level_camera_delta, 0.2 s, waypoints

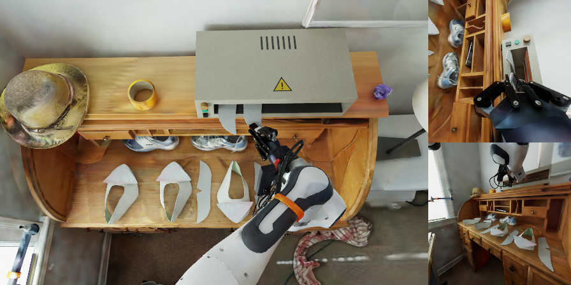R 101 834 347, -55 25 80, 2 -95 31, 18. Camera 1435, -2 94 34, 100 2 0

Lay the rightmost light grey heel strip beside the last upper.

R504507506500501496482
